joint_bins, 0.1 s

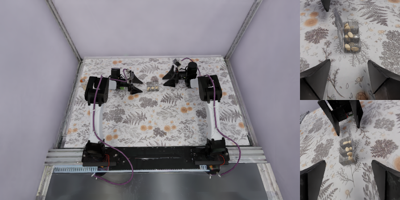R joints 7 148 92 51 -84 19, 484 -74 63, -2 100 -1, 91 1 -41, 86. L joints -7 140 83 18 81 39, 461 87 29, 1 -99 -10, -100 -1 -1, 70. Camera -196 25 966, 51 0 -86, -1 -100 -1

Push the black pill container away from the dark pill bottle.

128 128 128 128 128 128 255 126 129 123 145 126 116 205
